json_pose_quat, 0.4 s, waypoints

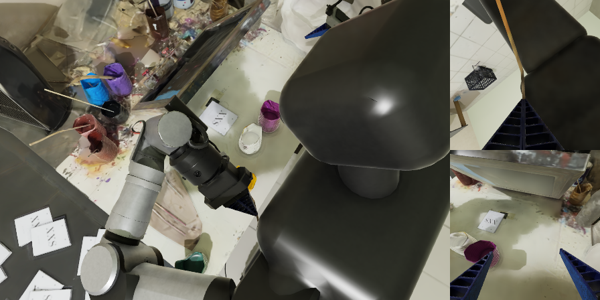R 244 -421 240, 77 30 -57, 37 -93 -1, 103. L 107 70 267, -80 -3 -60, -35 -79 50, 2. Camera 101 195 958, 20 -29 -94, -82 -58 0
{"right": {"position": [0.244, -0.421, 0.240], "rotation": [0.089, -0.870, -0.164, -0.456], "gripper": 0.103}, "left": {"position": [0.107, 0.070, 0.267], "rotation": [0.156, 0.850, -0.284, -0.416], "gripper": 0.002}}

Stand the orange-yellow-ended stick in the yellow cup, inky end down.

{"left": {"position": [0.091, 0.061, 0.264], "rotation": [0.159, 0.840, -0.283, -0.435], "gripper": 0.000}}
